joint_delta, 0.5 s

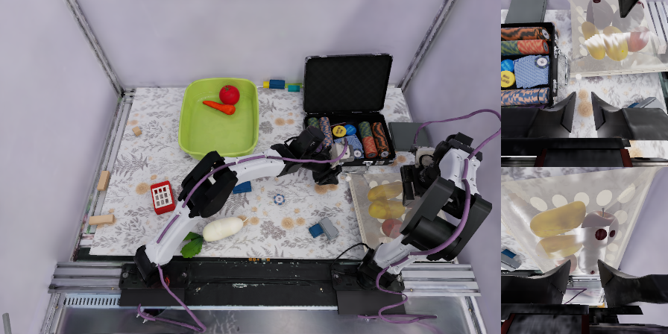R joints -36 89 62 -57 -5 -36, 209 -464 91, 16 0 -99, 0 -100 0, 60. L joints -55 138 106 -3 32 18, 301 -245 77, -1 -88 -48, -100 0 2, 35. Camera -182 6 950, 51 2 -86, 1 -100 -2

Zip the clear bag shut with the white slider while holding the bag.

R492518478549479494499 L488576588503456470501
